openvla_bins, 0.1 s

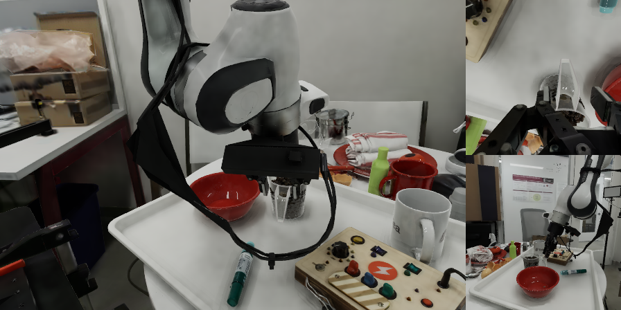R 90 68 607, 16 73 66, -95 -5 30, 47. Camera 403, -6 -92 -39

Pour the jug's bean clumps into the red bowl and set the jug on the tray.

128 130 129 128 129 128 144
